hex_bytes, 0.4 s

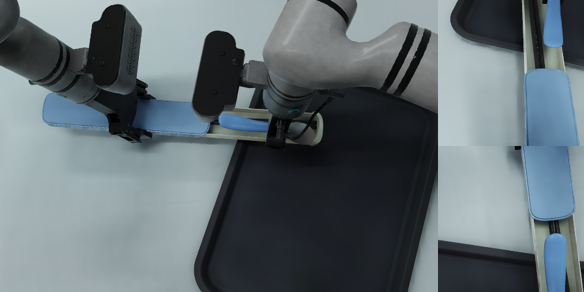R 80 735 216, 0 100 1, 16 -1 99, 13. L -112 761 243, 42 91 -3, -7 0 -100, 50. Camera 826, 0 97 25, 100 0 0

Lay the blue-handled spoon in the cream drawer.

7F78938337F6803712FFF800800800800800800E10
